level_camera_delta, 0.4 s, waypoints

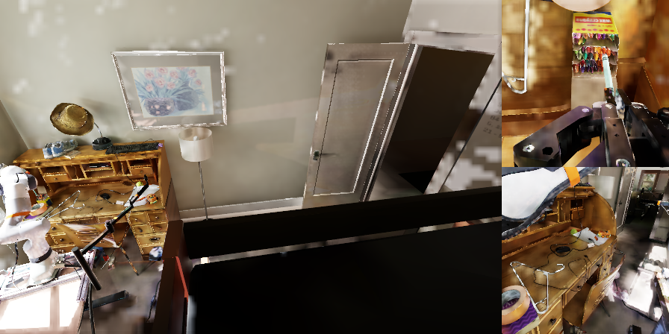R -1912 1240 1616, -5 91 42, -100 -3 -7, 4. Camera 1466, 0 53 85, 100 0 0

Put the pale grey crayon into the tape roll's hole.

R533517394532500500496
